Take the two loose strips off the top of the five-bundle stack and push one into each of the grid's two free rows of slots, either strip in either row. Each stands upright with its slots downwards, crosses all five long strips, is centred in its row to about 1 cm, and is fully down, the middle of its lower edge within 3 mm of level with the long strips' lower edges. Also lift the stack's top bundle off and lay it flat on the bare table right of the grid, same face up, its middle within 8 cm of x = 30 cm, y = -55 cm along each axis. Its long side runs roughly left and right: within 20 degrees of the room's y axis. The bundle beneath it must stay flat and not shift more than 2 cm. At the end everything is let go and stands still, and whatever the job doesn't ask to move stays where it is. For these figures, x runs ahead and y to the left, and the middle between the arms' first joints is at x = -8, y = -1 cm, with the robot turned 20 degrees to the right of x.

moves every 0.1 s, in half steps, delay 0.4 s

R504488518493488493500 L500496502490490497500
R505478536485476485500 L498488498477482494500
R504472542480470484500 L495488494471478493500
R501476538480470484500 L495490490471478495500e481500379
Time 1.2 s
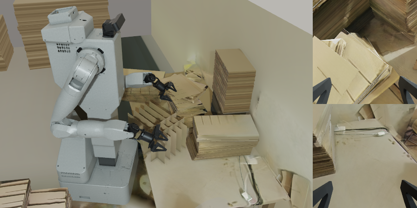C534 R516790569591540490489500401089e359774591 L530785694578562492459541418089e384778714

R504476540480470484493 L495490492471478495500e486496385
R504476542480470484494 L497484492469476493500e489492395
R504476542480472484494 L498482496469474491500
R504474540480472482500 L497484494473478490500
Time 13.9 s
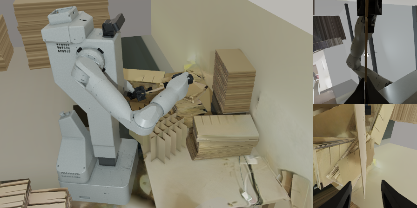C534 R529739664475556579471418549039e483722531 L479770684545446429470416545002e363751754

L490500497500510496499
L488500495498510496499
L494500497
hold
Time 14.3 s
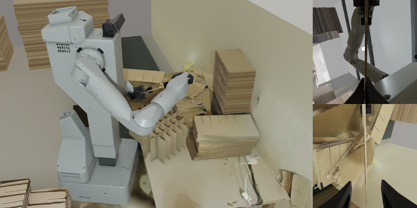C534 R529739664475556579471418549039e483722531 L476770683538444426470417548002e365750757

hold
hold
R495510514
R493522529
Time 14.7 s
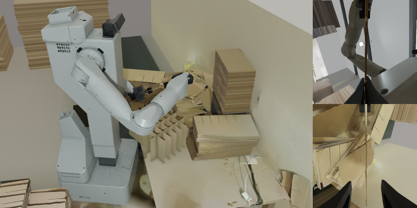C534 R529739664475556579471418549039e483722531 L474770682533442425470419550002e367750758

R488528541
R484528544e516496521
R486526541e520486516
R493520537 Le505492514
R506498524502502498461 Le505492514
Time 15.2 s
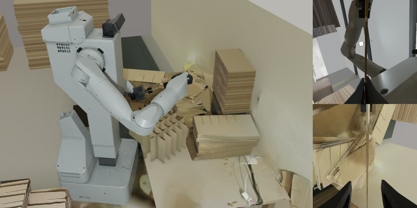C534 R528742667475557578471418550039e484723533 L474770682533442425471419550002e367750758

R499498512502500500461
R502498502500500500477
R502498500e504490498
R502496502
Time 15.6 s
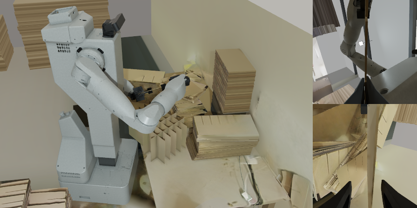C534 R525748674474557578472418550031e486724536 L474770682532442425472418550002e368750759

R504496500
R502496500
L500498502500498500522
L500498502500498500522
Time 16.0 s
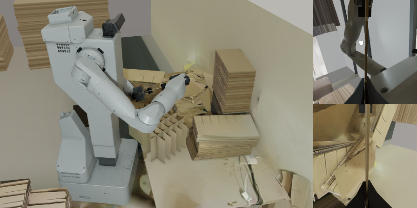C534 R525748675474557578471418550002e487724537 L474770682532443425471418550002e368750760

L498502500500500500516
hold
hold
hold
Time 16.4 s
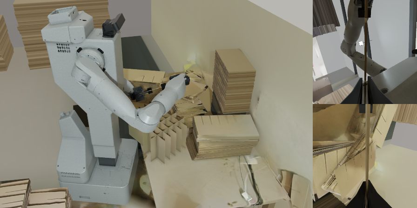C534 R525748675474557578471418550002e487723537 L474770682533442425471419550014e368750760

hold
R503488490 L492516523502500502518
R506476479 L482534546504500502518
R508474475 L478542550504502502510
R492480483493498493498e512446477 L489532539515506507508
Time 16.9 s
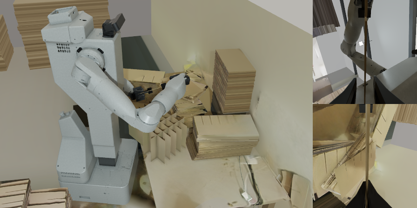C534 R525748675474557578471418550002e487723537 L474770682533442425471419550022e368749760

R475488490485494487498e518436482 L503518530525510510507
R458494500476492480498 L509506529529514511511
R451492510476490476498 L510504525529516513508
R443500515476488478498 L510502521531516515511
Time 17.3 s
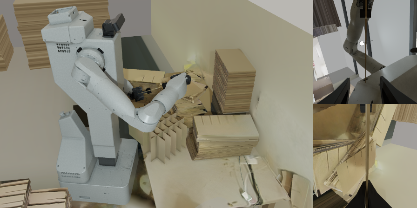C534 R527745672475557578472419551002e487719535 L472776690533445424472417548041e369746764

R439510516474488478498e530446521 L508502521531514515507e540430571
R441510515474488478498e532446525 L508502521529514513510e549424572
R443502513474488476498 L508504523533516515507e552424568
R445496519476488476498 L508504523533518515510
